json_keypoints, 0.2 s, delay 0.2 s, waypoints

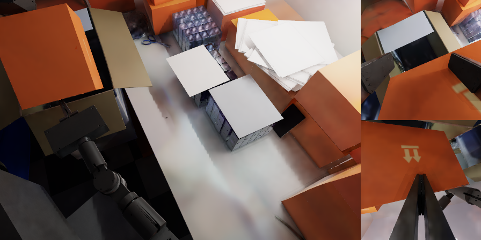R 270 307 332, 15 99 -6, -99 16 1, 0. L 372 610 428, 40 31 -86, 65 -76 4, 85. Camera 266 -227 958, 33 33 -89, 71 -70 0
{"right": {"points": [251.8, 188.2, 338.4, 280.2, 305.0, 331.5, 260.5, 308.1, 331.8]}, "left": {"points": [323.3, 572.9, 531.8, 406.2, 569.8, 430.4, 337.2, 649.4, 426.3]}}

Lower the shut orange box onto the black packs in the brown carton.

{"right": {"points": [254.7, 193.4, 338.7, 283.2, 310.0, 329.0, 263.5, 313.1, 329.0]}, "left": {"points": [325.1, 573.1, 525.8, 404.9, 567.1, 421.9, 339.0, 650.0, 420.4]}}
